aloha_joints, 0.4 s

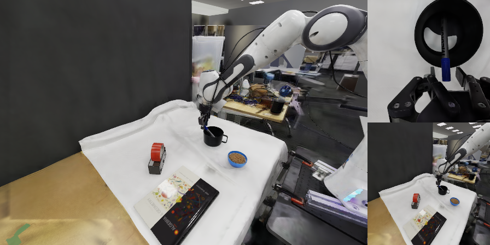R joints 3 38 0 -100 -1 140 -10, 666 24 106, 0 -1 -100, -19 98 -1, 47. Camera 228 668 591, 60 -62 -51, -73 -69 -2
[0.046, 0.668, -0.007, -1.753, -0.011, 2.444, -0.170, 0.53]

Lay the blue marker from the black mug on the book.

[0.044, 0.659, -0.004, -1.761, 0.002, 2.437, -0.169, 0.00]
